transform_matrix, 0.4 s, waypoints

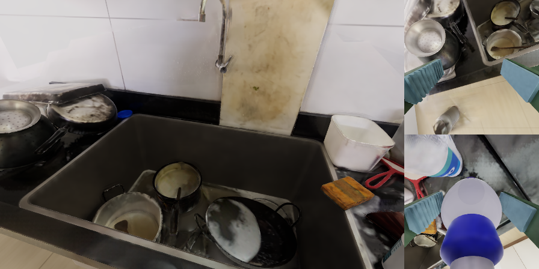R 380 -661 498, -1 0 -100, -87 -49 1, 82. L 419 466 553, 55 0 -83, -52 -78 -34, 86. Base. Camera 136 -2 760, 83 0 -56, 0 -100 1
right matrix: 0.491 -0.871 -0.009 0.380 -0.871 -0.491 0.001 -0.661 -0.005 0.007 -1.000 0.498; gripper: 0.082
left matrix: 0.649 -0.522 0.553 0.419 -0.624 -0.781 -0.004 0.466 0.435 -0.343 -0.833 0.553; gripper: 0.086
base: 0.000 0.000 0.000

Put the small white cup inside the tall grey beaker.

right matrix: 0.486 -0.874 -0.007 0.381 -0.874 -0.486 -0.001 -0.664 -0.003 0.007 -1.000 0.537
left matrix: 0.649 -0.521 0.554 0.419 -0.624 -0.781 -0.004 0.466 0.435 -0.343 -0.833 0.553
